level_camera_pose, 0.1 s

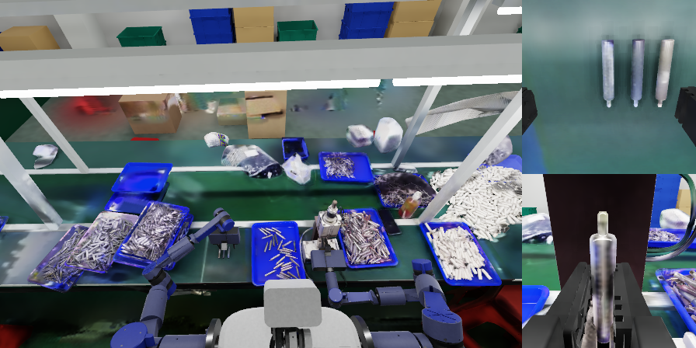R 273 1149 595, 0 1 100, 100 0 0, 10. L -219 1226 605, 0 100 -7, -100 0 1, 69. Camera 1310, -2 74 67, 100 3 0
R568787399500501600600500500010 L445806401500600493400500501069

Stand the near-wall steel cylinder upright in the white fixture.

R568788399500501600600500500023 L445806401500600493400500501070
